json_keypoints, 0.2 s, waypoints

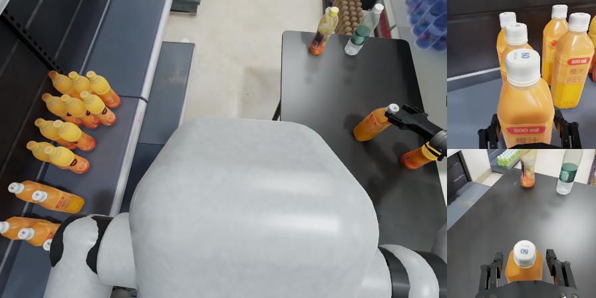R 479 -488 211, 81 41 -42, 46 -89 0, 60. L -29 521 49, 30 92 -24, 95 -30 3, 71. Camera 17 26 894, 37 4 -93, 11 -99 0
{"right": {"points": [381.8, -538.0, 261.5, 460.5, -452.9, 210.8, 496.9, -524.1, 211.0]}, "left": {"points": [-65.2, 409.6, 77.9, 14.0, 506.9, 50.8, -72.9, 534.2, 48.1]}}

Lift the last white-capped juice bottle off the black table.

{"right": {"points": [393.4, -532.1, 254.0, 481.1, -464.4, 203.5, 499.6, -500.6, 203.6]}, "left": {"points": [-77.4, 373.1, 87.6, 2.3, 470.2, 60.1, -85.8, 497.7, 57.1]}}
